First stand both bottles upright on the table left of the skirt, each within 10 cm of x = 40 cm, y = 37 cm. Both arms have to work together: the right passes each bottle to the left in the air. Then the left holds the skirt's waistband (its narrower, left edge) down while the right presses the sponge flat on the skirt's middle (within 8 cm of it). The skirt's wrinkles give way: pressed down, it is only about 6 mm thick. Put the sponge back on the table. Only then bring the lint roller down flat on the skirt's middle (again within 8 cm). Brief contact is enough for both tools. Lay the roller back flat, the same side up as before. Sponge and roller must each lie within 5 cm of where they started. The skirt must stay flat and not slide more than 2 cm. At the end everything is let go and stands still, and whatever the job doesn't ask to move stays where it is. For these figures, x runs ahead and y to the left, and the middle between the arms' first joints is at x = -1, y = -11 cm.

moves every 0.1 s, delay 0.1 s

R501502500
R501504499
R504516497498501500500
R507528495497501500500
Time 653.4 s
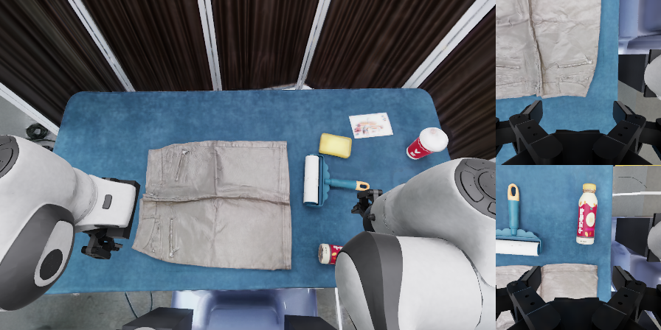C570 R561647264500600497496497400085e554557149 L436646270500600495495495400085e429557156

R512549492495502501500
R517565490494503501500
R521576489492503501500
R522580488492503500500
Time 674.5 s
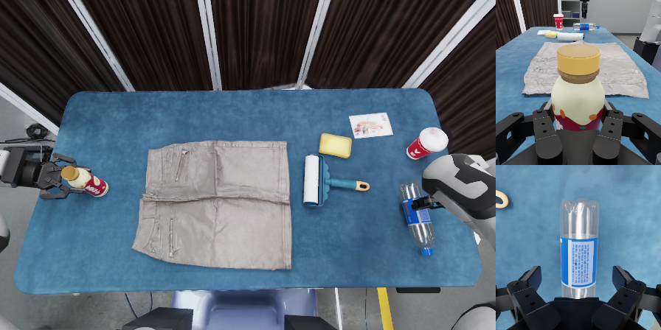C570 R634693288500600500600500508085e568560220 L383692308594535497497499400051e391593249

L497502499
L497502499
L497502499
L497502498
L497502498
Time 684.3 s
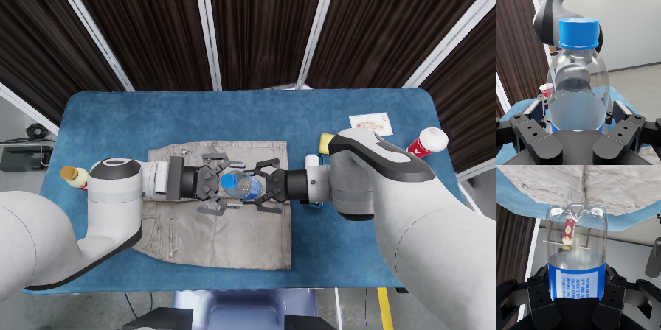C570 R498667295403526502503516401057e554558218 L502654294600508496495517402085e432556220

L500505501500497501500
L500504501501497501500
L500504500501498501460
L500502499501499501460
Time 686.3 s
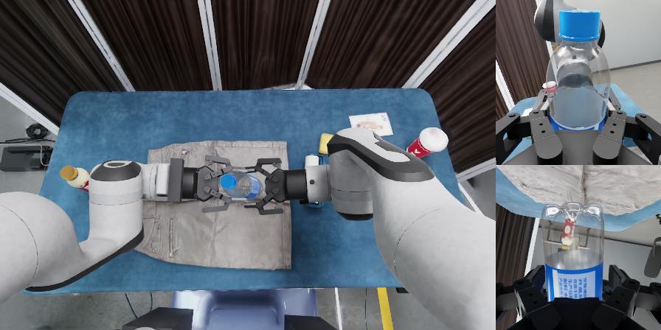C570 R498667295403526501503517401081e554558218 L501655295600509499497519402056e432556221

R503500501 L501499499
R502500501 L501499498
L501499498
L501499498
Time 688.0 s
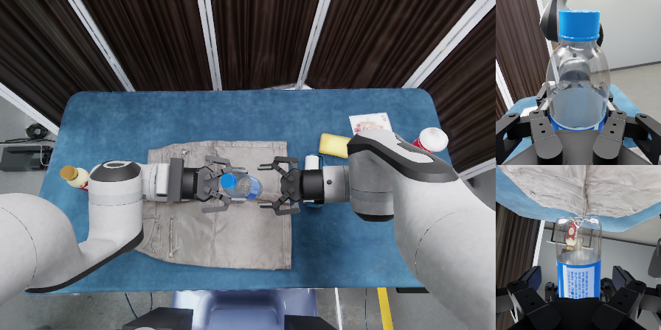C570 R510666296404527505500516401085e557557218 L501655294600509499497517402056e432555220

R547503523494499481500 L440501488498500504490
R543511530493499476500 L432500486498500503490
R542516534493500473500 L432499485498500503490
R542520536493500472500 L436500485498500503490
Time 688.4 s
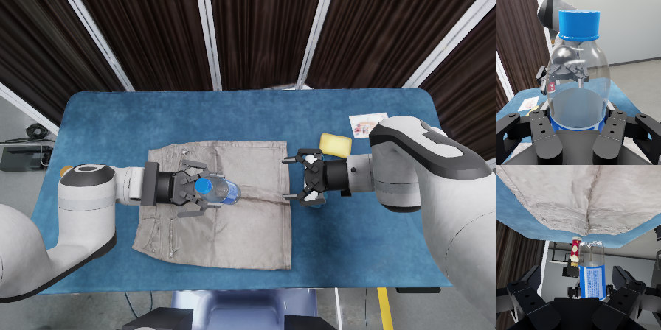C570 R525668303410543505500510400085e559557217 L485656291599513499497515401056e428554217

R543523537493501471500 L439501485497500503490
R543526539492502471500 L441502485497501504490
R543529540492502471500 L441504486497501504490
R544531542492502471500 L440505488498501504490
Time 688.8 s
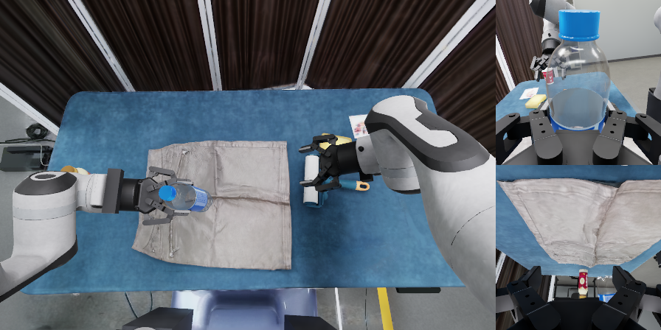C570 R539673312425566505497503400085e559558219 L467657287599517499497513401056e424554214

R545532543493503471500 L439506491498501503490
R546532544493503471500 L438506493498501503490
R546532544494504471500 L437508495497501503490
R546531544494504471500 L436511495497501503490
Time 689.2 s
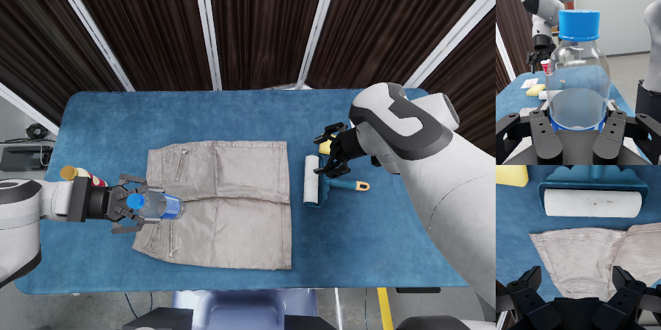C570 R552680323446584503491498400085e557561225 L450658282598521500498511401056e421554212

R547532545495505470500 L435515496496502503490
R547534545495505470500 L433518496496502503490
R546538545496505471500 L428521497495502503490
R545541545497504471500 L422524497495502503490
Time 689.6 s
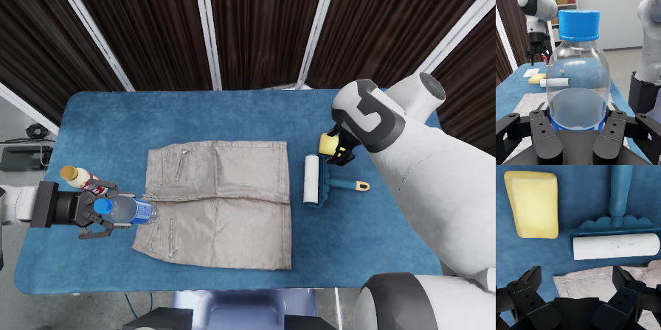C570 R565689333471596501483496402085e553568234 L432659280597526501499509400056e416555213

R539540540498503475500 L418527497496503503490
R533536536498502478500 L415529497496503503490
R523526528499501484500 L415532498496503502490
R516516522500500488500 L415534498497503502490
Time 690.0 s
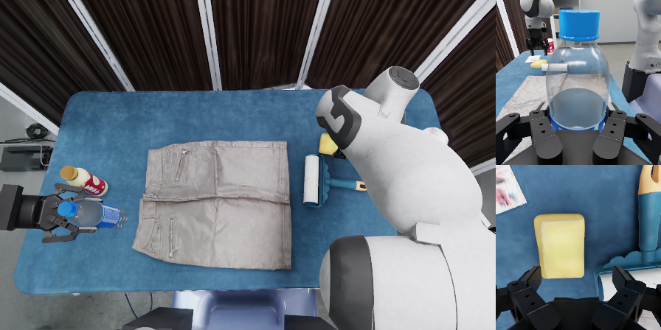C570 R575700341491600500476497403085e549577243 L410664278595531501500504400056e408559220

R510506516500498491500 L423536498497504502490
R507500512500498493500 L430538498497504502490
R505498510500498494500 L448540499498505501490
R504498509500498495500 L462541499499505500490
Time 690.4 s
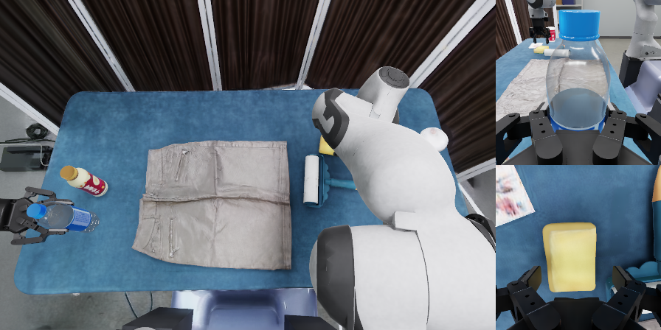C570 R578703344496600499475498403085e548581247 L389671278594535502501501400056e399567227

R504499508500498495500 L477537498499505499490
R503499508500498495500 L486533496500505498490
R502500507500498496500 L490527496500504498490
R501501506 L491522496501504499490
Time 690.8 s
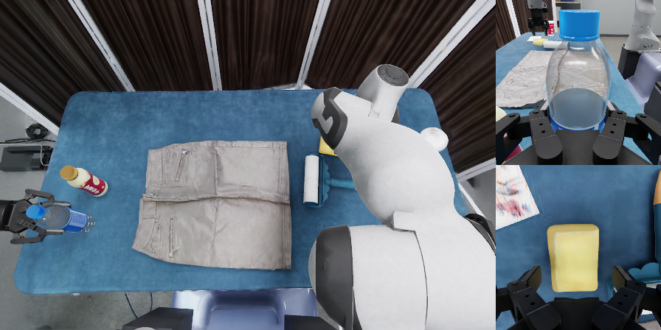C570 R578702345498600500476499403085e547581247 L383679278594535500500499400056e394573232

R502502503 L491519497501504499490
R502502501 L492518497501503499490
R502501500 L492519497501503500490
L492520497501503500490
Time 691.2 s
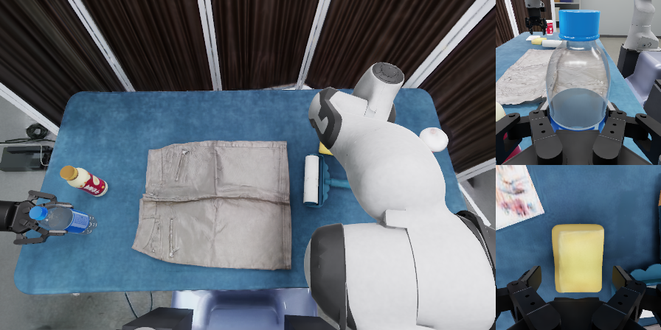C570 R578703346500600499478499403085e546582248 L383682278594535499500499400056e393575234

L492520498501503500490
L492520498501503500490
L492518498501503500490
L492517498502503500490
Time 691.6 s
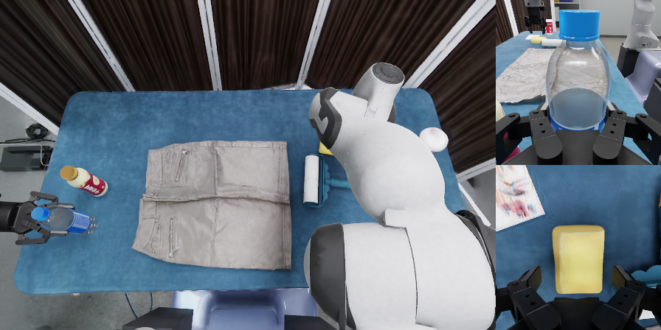C570 R579703346500600499477499403085e546582248 L383683278594535499500499400056e392575235

L492515498502503500490
L492514498502503500490
L492514498
L493514498
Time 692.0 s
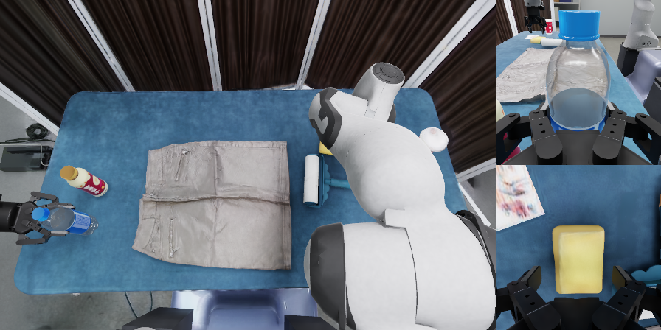C570 R579703346500600499477499403085e546582248 L383684278594535499499499400056e392576235

L493513498
L495510498
L497506499
L499501499
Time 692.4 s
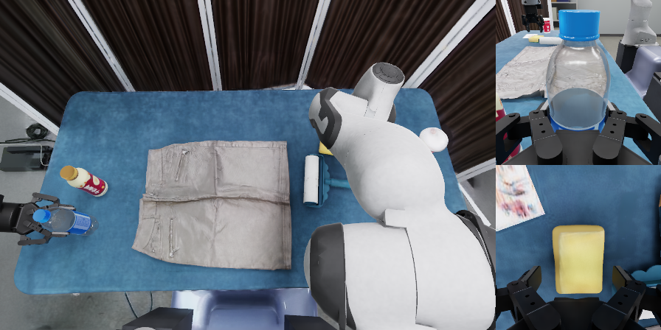C570 R579703346500600499477500403085e546582248 L382687277594534498498500400056e390578236

hold
hold
hold
L500501499500500500528
L500501499500500500528
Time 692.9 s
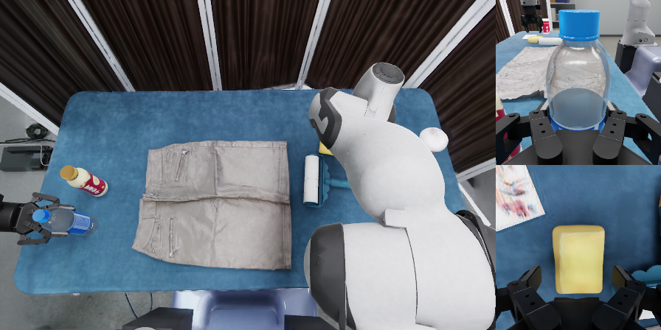C570 R579703346500600499477500403085e547582248 L381687277594534497497501400056e390579236

L500500500499500500528
L501499500499500500521
R499501499 L500497501500499500510
R500503499 L500496501
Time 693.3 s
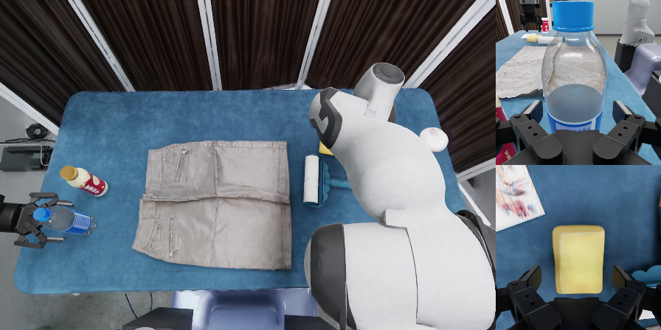C570 R579703346500600499477500403085e547582248 L381688277594534497497500400084e389579236

R500512499 L489487502
R500520498 L479479502
R501527498 L471457502
R502532498500499500500 L468438501
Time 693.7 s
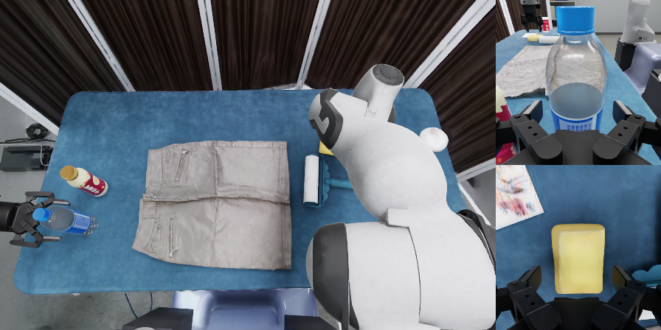C570 R578705346499600500477500403085e547583248 L378686278594535497496502400085e389579236

R503531499 L475423500
R503527500 L485413500
R502520501 L501415501498499504500
R502514502 L514420502498499508500
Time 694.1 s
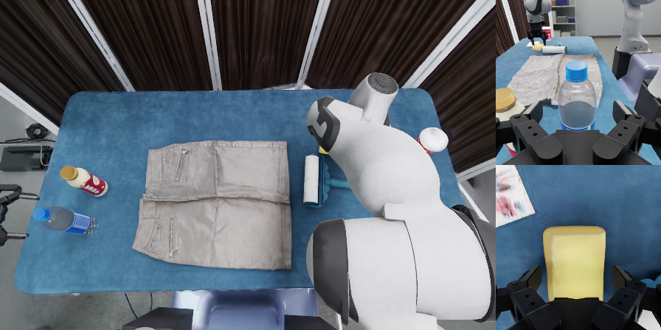C570 R578711345500600499477499403085e548585250 L369667278594535498497502400085e389575231

R501510503 L531441505498499515500
R501509503 L545460506499499521500
R501509503 L555480506500499525500
R501509503 L561490505500499526500
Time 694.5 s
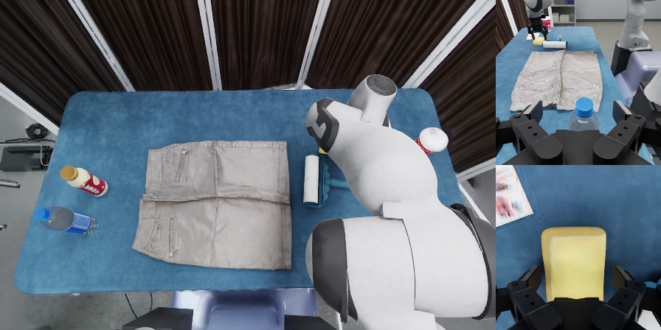C570 R578712345500600499477499403085e548585250 L372651282587550497496501400085e399564223

R502509503 L562494503501498526500
R502507503 L561496501501497526500
R502504503500499499460 L558496499501497526500
R502501503500499499460 L557496498502497527500
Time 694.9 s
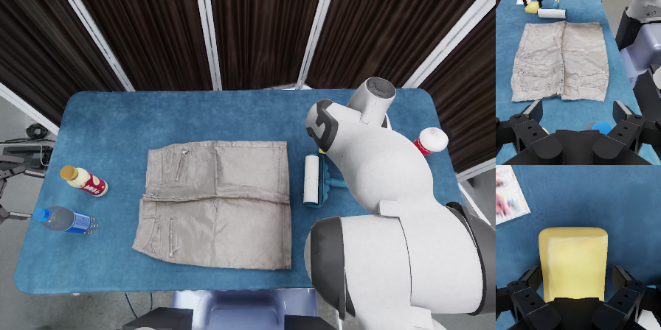C570 R578714345499600500478499402085e548586251 L386651287569572496494500400085e415554210

R501499503500500499460 L555497498502497527500
R500498502500500500460 L554499498502497527500
R500499500499500500460 L553507498502496527460
R499500499499500500460 L551514498503496527460
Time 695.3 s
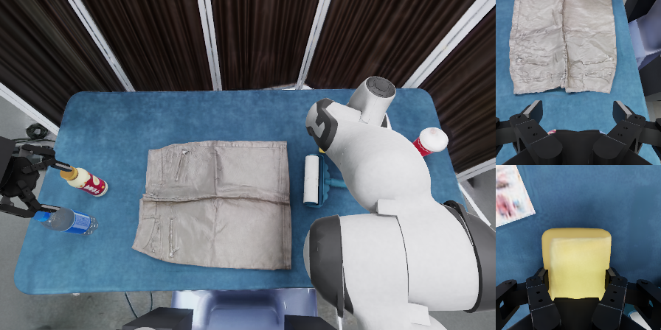C570 R579714346500600500478500402058e548587251 L400650291545589496494499400083e426550196

R499499498499500500460 L549530498503497527460
R499498498 L548542498502497527460
R499488498 L543556497502497524460
R499479498 L538565496502497522460
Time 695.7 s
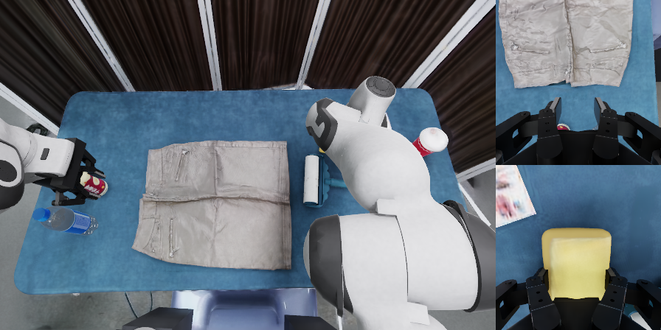C570 R579714346500600500478500402058e548587251 L414659294517598499494500400034e433550189

R498462498 L526574494501497515473
R496448496 L516580494500496509487
R487446490 L506582495500496504500
R480450484 L501582496499496501500
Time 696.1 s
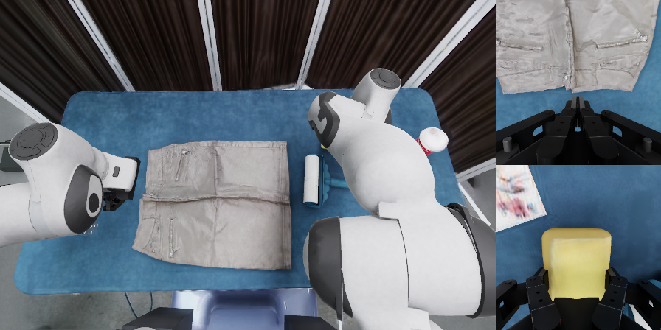C570 R579707348500600500479500402058e547585250 L423679295500600501493501400001e434550197

R461465472 L500571496499496500500
R446480461 L499560496499496499499
R433490451 L498544496499495499499
R427494448 L497533497500495500499
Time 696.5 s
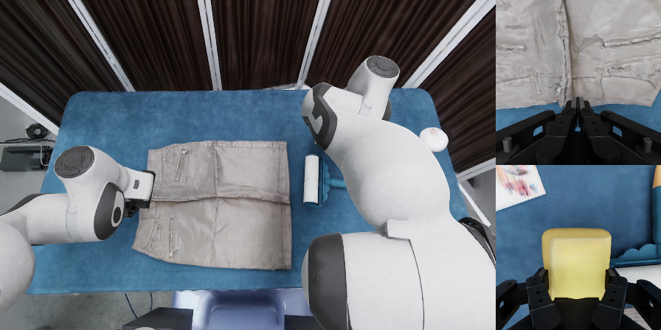C570 R569698346498600500479500402058e544578244 L424700294500600500493500400001e429554214

R427494448 L496522498500495501499
R428492448 L497516499500496501499
R430490449 L498512500500496500499
R430490450 L498510500500496500499
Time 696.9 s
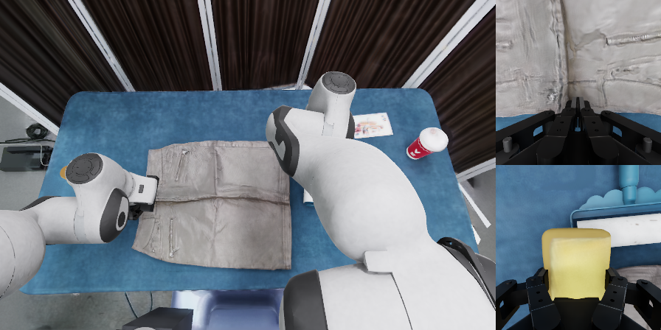C570 R546699335500600498479498402058e537572236 L423707294500600500493500400001e426556222

R431490451 L498509499501496500499
R431490451 L498509499501496501499
R431490452 L498509498500496501499
R432491452 L499510498500495501499
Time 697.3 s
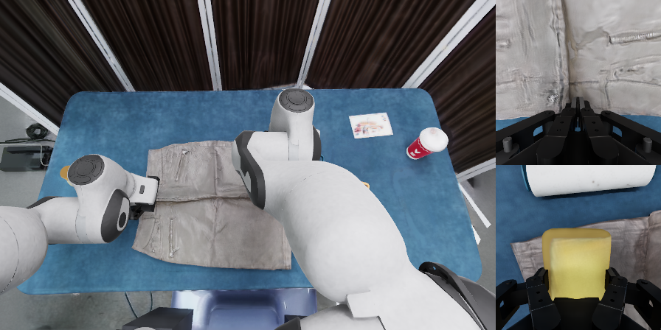C570 R523698323500600498479498402058e532568228 L423710294500600500493500400001e425557224

R432491453 L500510498500495500499
R433491454 L500510499500496500499
R433491455 L500509499500496500499
R434491455 L500509499500496500499
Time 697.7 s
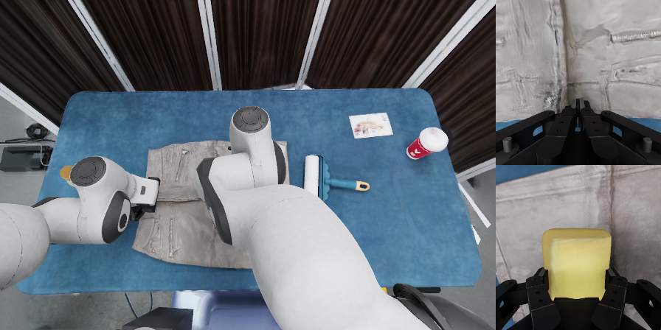C570 R500698312500600498479498402058e527566222 L423712294500600500493500400001e425558226

R441495459 L500507499500496501499
R448500463 L500507499500496501499
R466512472 L500507499500496500499
R481524481 L500507499500496500499
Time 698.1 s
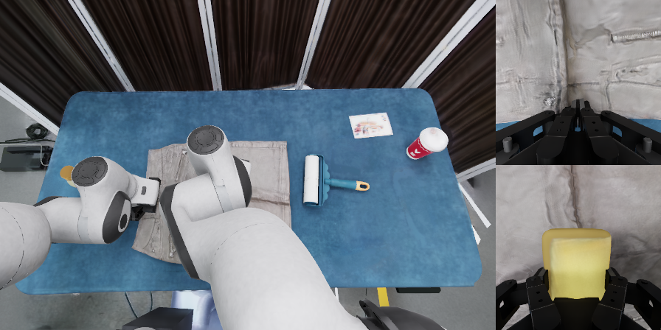C570 R480699302499600498479497402058e523566218 L423712294500600500493500400001e424559226

R495531489 L500507499500496500499
R501534494 L500507499500496500499
R502528496 L500507499500496500499
R500520497 L500507499500497500499
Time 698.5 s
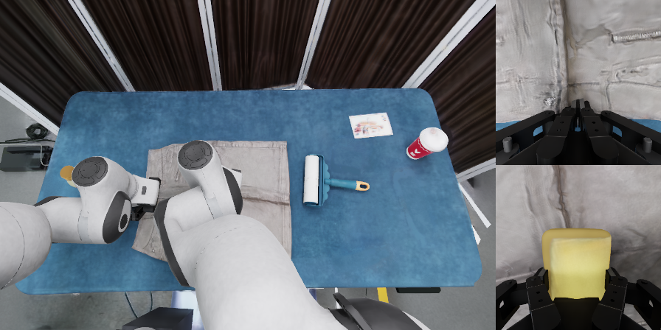C570 R477707298501600499480499402058e519569219 L423712294500600500494500400001e425559226

R499513497 L500507499500497500499
R498508498 L500507499
R497506498 L500507499
R497506498 L500507499
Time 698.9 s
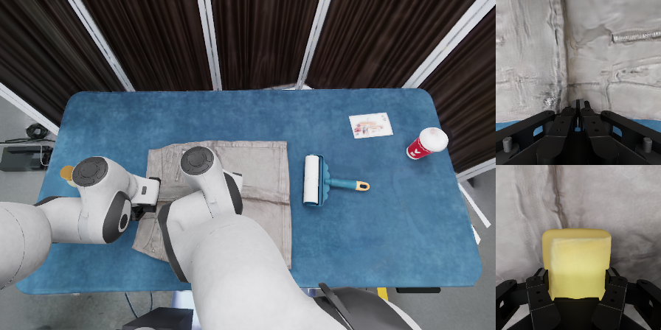C570 R478712298502600499479499402058e517571221 L423712294500600500494500400001e425559226

R496507498 L500507499
R497508498 L500507499
R497508498 L500507499
R497509498 L500507499
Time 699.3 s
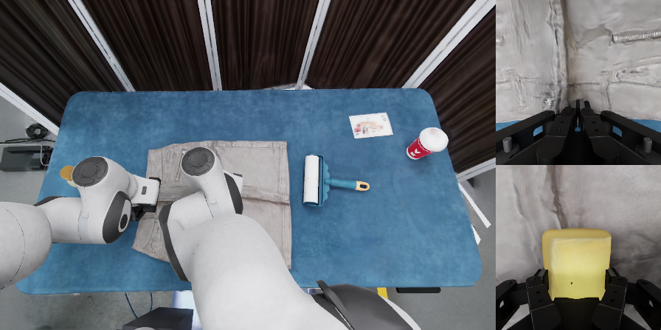C570 R478713298501600499479499402058e516571222 L423712294500600500494500400001e425559226

R497508498 L500507499
R497508498 L500507499
R497508498 L500507499
R497508498 L500507499
R497508498 L500507499
R497508498 L500507499
R497508498 L500507499
R497508498 L500507499
R497502498 L500507499
R497497498 L500507499
R497477498 L500507499
R497458498 L500507499
R503446499 L500507498
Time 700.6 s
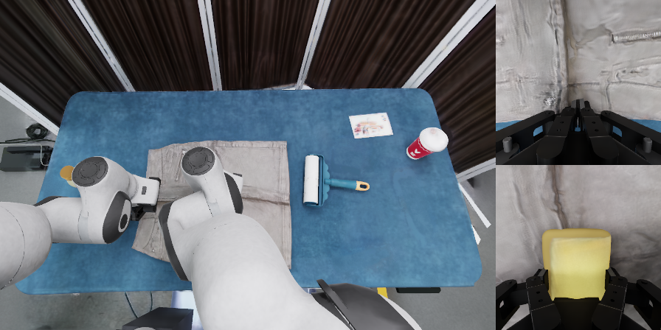C570 R477712299501600499478499402058e517571222 L423712294500600500494500400001e425559227

R511439499 L500507498
R531450504 L500507498
R549465509 L500507498
R566481515 L500507498
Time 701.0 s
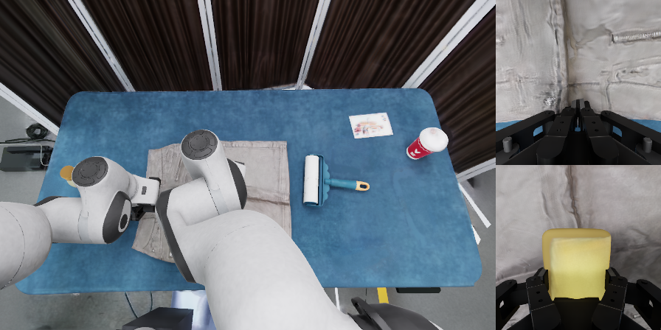C570 R480698303499600500478500402058e523566219 L423712294500600500494500400001e425559227

R577492517 L500507498
R580495519 L500507498
R578494519 L500507498
R574493519 L500507498
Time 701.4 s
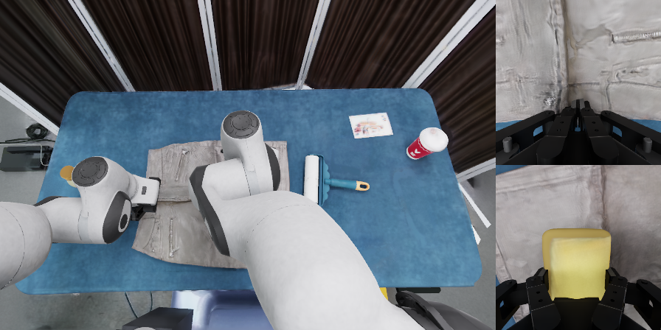C570 R502697313500600500477500403058e529565222 L423712294500600500494500400001e425559227

R571493519 L500507498
R569494521 L500507498
R568494524 L500507498
R567496527 L500507498
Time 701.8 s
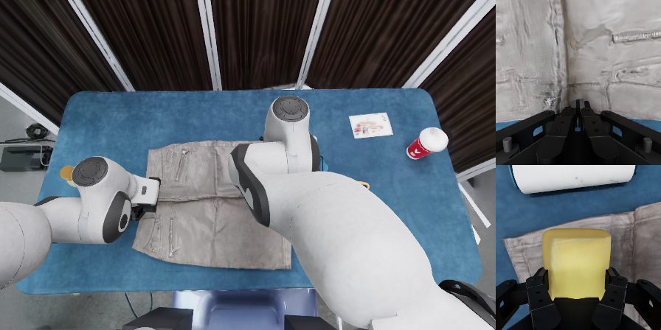C570 R526696321500600500478500403058e536565226 L423712294500600500494500400001e425559227

R566499530 L500507498
R566502532 L500507498
R566503533 L500507498
R567504534 L500507498
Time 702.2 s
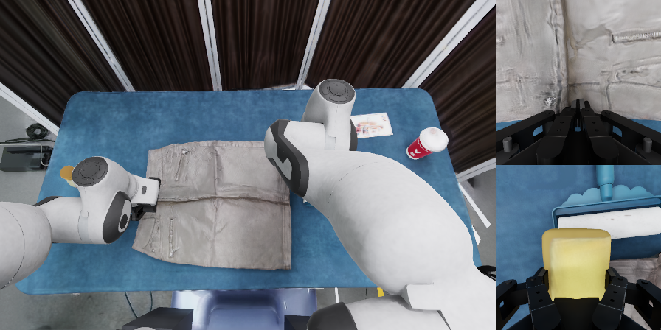C570 R548694330500600501478501402058e542567231 L423712294500600500494500400001e425559227

R567503534 L500507498
R562506533 L500507498
R557508531 L500507498
R540521524 L500507498
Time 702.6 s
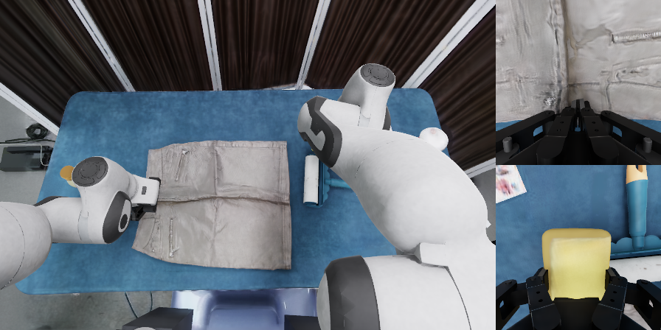C570 R570695340500600500478500402058e547573239 L423712294500600500494500400001e425559227

R525532518 L500507498
R509540511 L500507498
R500542507 L500507498
R497534507 L500507498
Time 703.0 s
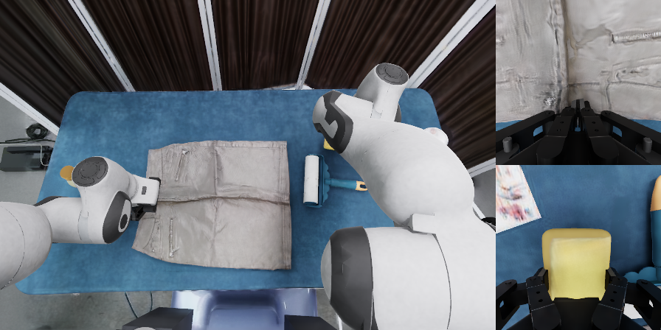C570 R579703344500600499478499402058e551580246 L423712294500600500494500400001e425559227

R497525506 L500507498
R499515506 L500507498
R500508506 L500507498
R500505505 L500507498
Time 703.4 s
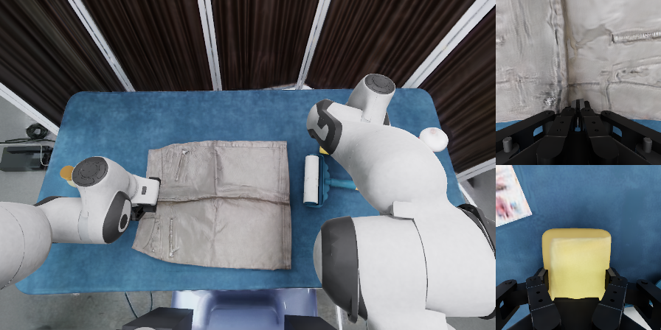C570 R579712344501600498478498402058e550585250 L423712294500600500494500400001e425559227

R500504505 L500507498
R499504504 L500507498
R499503504 L500507498
R499502504502500501527 L500507498
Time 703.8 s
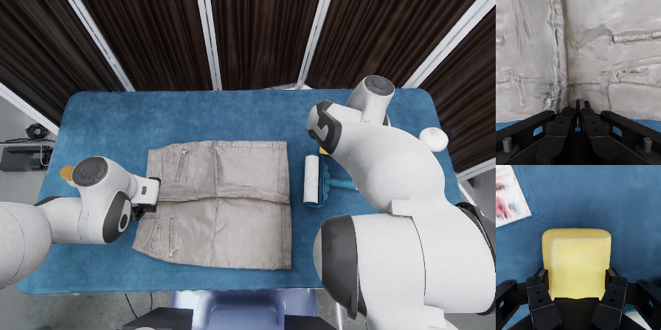C570 R579714345501600498478498402058e551586251 L423712294500600500494500400001e425559227

R499501504502500501527 L500507498
R499501504502500501527 L500507498
R499500504502500501521 L500507498
R499500504502500501509 L500507498
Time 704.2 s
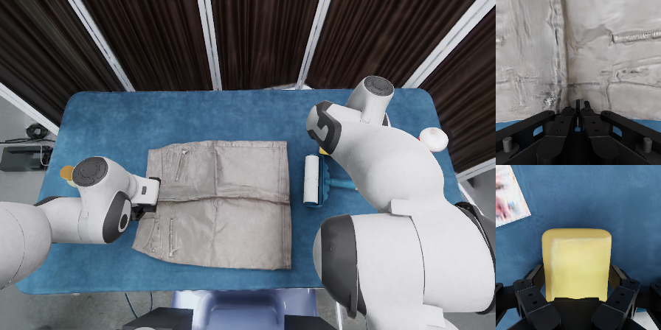C570 R579714345501600498478498402081e551586251 L423712294500600500494500400001e425559227

R499500503 L500507498
L500507498
L500507498
L500507498
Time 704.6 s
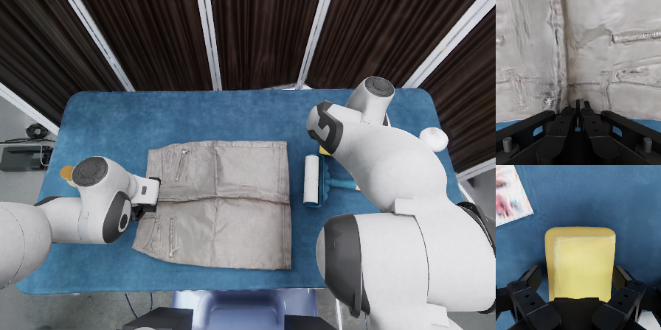C570 R579714346500600499478499402085e552586251 L423712294500600500494500400001e425559227

L500507498
L500507498
L500507498
L500507498
L500507498
R500498499 L500507498
R500497499 L500507498
R500486499 L500507498
R500474499 L500507498
R500456497 L500507498
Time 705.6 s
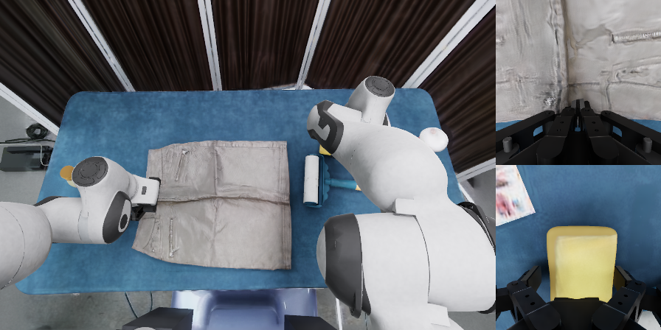C570 R579714347500600500478500402085e552586251 L423712294500600500494500400001e425559227

R500441494 L500507498
R499440478498499500500 L500507498
R497446463498498499500 L500507498
R494465440497497499473 L500507498
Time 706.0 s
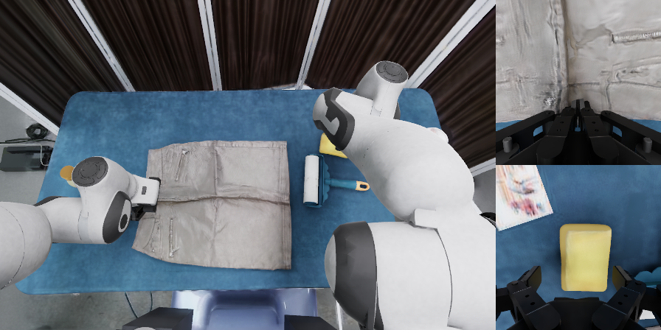C570 R579700348499600502480502402085e553580246 L423712294500600500494500400001e425559227

R490481421497496499473 L500507498
R489492412497496500474 L500507498
R489496411498495500489 L500507498
R490496421499495500500 L500507498
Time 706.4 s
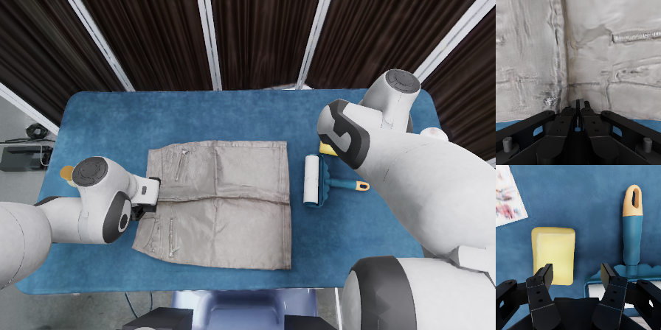C570 R578695332500600500483500401058e553569236 L423712294500600500494500400001e425559227

R491494433500496500500 L500507498
R493493451500497500500 L500507498
R495494466 L500507498
R496495478 L500507498
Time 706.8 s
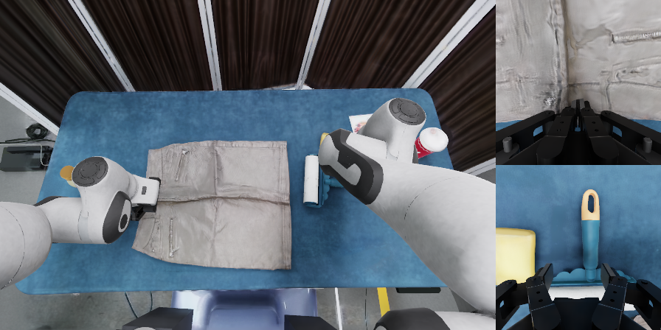C570 R577694316499600499486499401058e554562226 L423712294500600500494500400001e425559227

R498496485 L500507498
R498497488 L500507498
R498497489 L500507498
R498497489 L500507498
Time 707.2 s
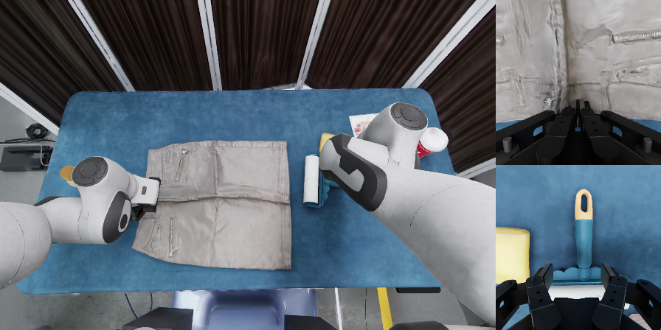C570 R577694314499600499487499401058e555560223 L423712294500600500494500400001e425559227

R498497490 L500507498
R498497492 L500507498
R499497496 L500507498
R500498499 L500507498
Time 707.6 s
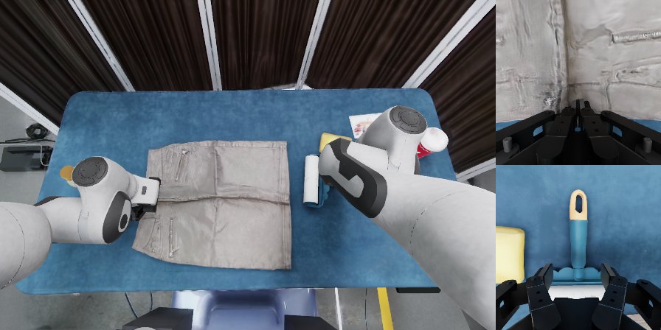C570 R576694312500600499488499401058e555559222 L423712294500600500494500400001e425559227

L500507498
L500507498
R500501501 L500507498
R500502501 L500507498
